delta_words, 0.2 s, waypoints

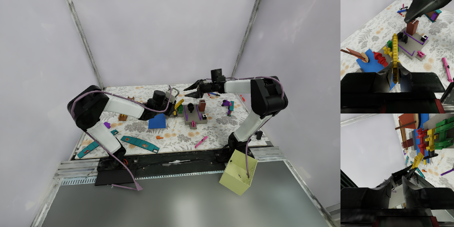R 95 485 698, -90 32 29, 24 93 -28, 29. L 14 570 654, 58 36 73, 74 14 -65, 17. Camera 707, 0 69 73, 100 0 0

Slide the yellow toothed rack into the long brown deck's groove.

R left 8 down 26 near 2 tipnear 14 tipright 11 close 1 L left 12 up 8 away 1 tipaway 7 ccw 1 tipleft 11 close 17
